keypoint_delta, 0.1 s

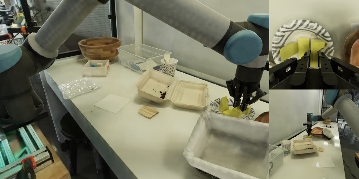R 366 357 552, 0 100 0, 48 0 -88, 14. Camera 417, -1 45 89, 100 3 0

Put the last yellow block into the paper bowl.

R498500503506500491495500511
